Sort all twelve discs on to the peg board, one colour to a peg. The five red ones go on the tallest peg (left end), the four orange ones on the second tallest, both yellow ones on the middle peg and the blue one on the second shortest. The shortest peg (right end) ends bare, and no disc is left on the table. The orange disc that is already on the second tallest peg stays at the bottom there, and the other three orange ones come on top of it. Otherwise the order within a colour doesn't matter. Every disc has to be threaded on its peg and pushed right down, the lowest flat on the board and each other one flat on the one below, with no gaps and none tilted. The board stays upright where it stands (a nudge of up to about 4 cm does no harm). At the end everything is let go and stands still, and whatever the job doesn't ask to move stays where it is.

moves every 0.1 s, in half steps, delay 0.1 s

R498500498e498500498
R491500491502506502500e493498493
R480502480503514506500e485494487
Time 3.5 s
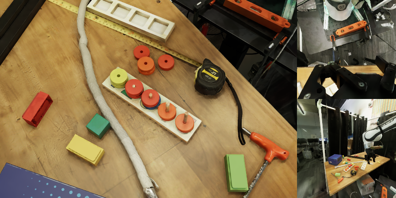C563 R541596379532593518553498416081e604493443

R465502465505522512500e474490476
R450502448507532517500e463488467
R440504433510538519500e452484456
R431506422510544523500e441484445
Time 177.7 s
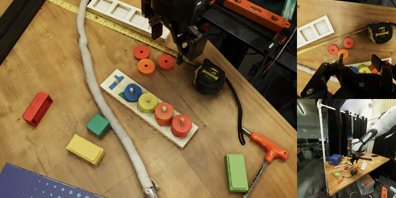C563 R510618338500600502569502428066e577491414

R505506535496460500500
R502520522496476500500
R499536514496486500500
R497548508496490498500
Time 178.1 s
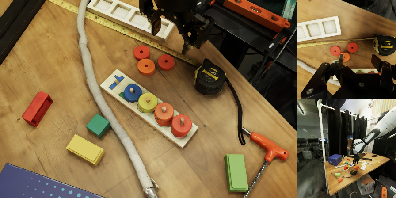C563 R511621341499600501579502439066e578491416

R495542506498492498500
R494534503498494498500
R492518501
R492506499
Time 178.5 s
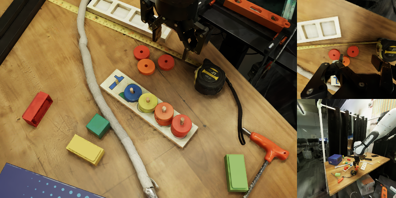C563 R512627342499600502580502440066e577491414

R492500499
R494498501
R494498501
R494498501
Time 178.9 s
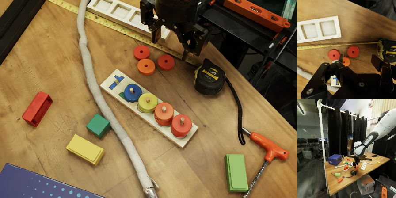C563 R512627342499600501580502440066e576492413

R494498501
R496498500
hold
hold
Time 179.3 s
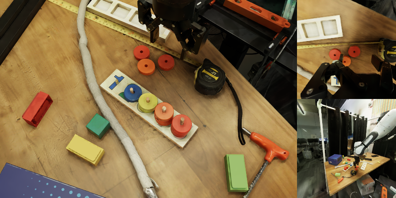C563 R511627342500600500581500442066e576492413

hold
hold
R498502498500500500486
R494508499500500500486
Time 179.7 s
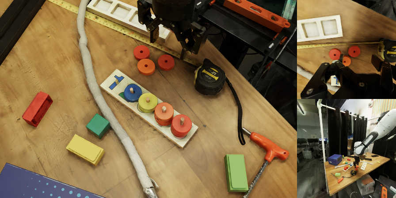C563 R511627342500600500581500442063e576492413

R494520499500500500488
R494534499
R496546500
R498556500
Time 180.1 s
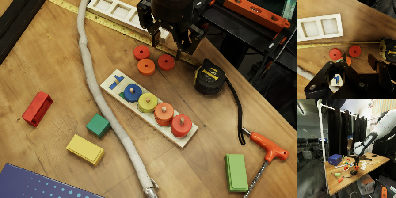C563 R510629342500600500581500442051e574492411

R500554502
R502550502
R502536502
R502526500
